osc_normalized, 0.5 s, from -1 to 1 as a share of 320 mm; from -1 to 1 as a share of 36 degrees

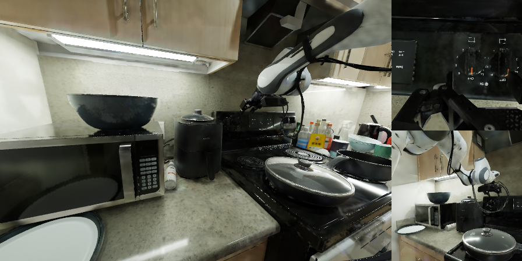R 803 -158 292, 69 -13 -71, 11 99 -6, 70. Camera 262 427 331, 88 -42 -21, -42 -91 3

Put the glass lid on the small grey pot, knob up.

[0.099, 0.595, 0.089, 0.074, -0.225, 0.284, -0.59]
